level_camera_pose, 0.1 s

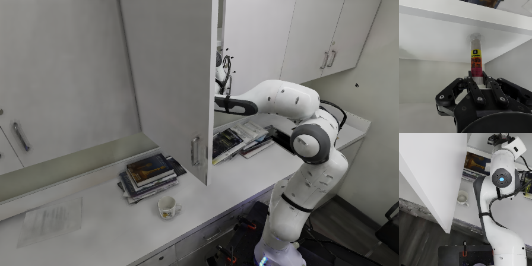R -144 398 1007, -55 53 64, -76 1 -66, 30. Camera 1056, 0 56 83, 100 0 0
R464599502445553564424501434030

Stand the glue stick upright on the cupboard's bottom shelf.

R459600507445550566423500436000
